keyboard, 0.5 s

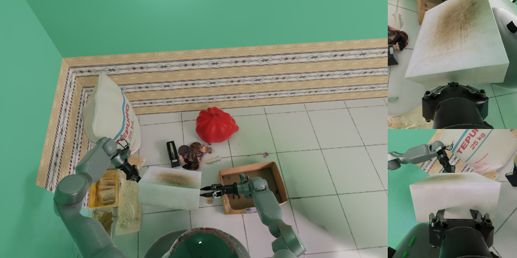R 44 1318 320, -99 13 -7, 6 78 62, 69. L -269 1312 362, 49 79 -37, -4 -41 -91, 0. Camera 1528, 0 88 47, 100 0 0

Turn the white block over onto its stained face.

R> d2 r14 s6 k13 e9 j7 x1 L> a3 r17 s2 k2
